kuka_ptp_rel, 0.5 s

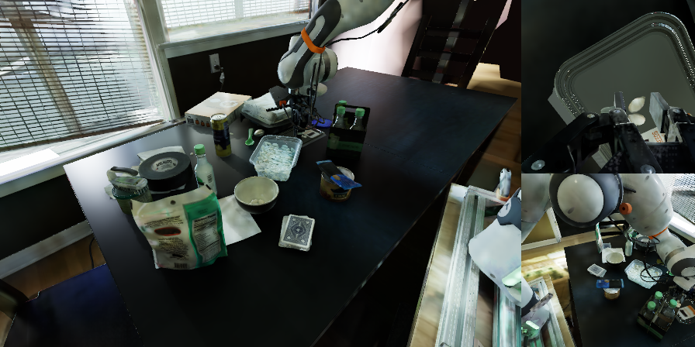R joints -22 48 -2 -92 3 141 110, 629 -276 16, 0 0 -100, 72 -69 0, 30. Camera 192 502 480, 51 -63 -59, -79 -61 -4

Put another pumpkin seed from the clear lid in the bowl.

PTP_REL {A1 0.08, A2 -0.03, A3 -0.05, A4 -0.09, A5 0.07, A6 0.10, A7 0.03}
GRIP(0.0)
